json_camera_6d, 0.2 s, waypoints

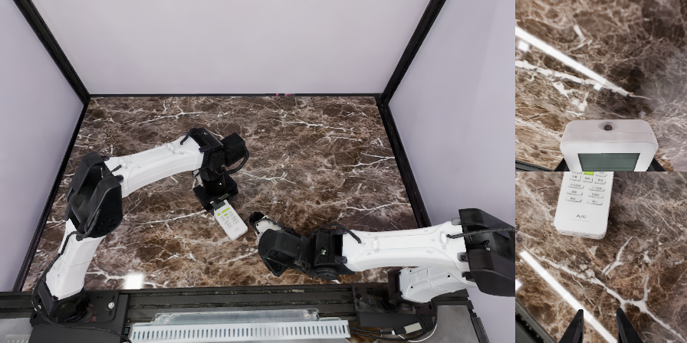R 26 195 768, -43 9 90, 71 -58 40, 25. L -107 100 851, 6 67 74, 80 -47 37, 54. Camera 838, 2 -52 -85
{"right": {"position": [0.026, 0.195, 0.768], "rotation": [-0.559, -0.808, -0.184, 0.710, -0.582, 0.397], "gripper": 0.025}, "left": {"position": [-0.107, 0.100, 0.851], "rotation": [-0.597, -0.566, 0.569, 0.800, -0.474, 0.368], "gripper": 0.054}}

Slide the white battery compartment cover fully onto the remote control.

{"right": {"position": [0.035, 0.195, 0.766], "rotation": [-0.556, -0.813, -0.173, 0.728, -0.577, 0.372], "gripper": 0.024}, "left": {"position": [-0.161, 0.070, 0.836], "rotation": [-0.434, -0.655, 0.618, 0.900, -0.345, 0.267], "gripper": 0.038}}
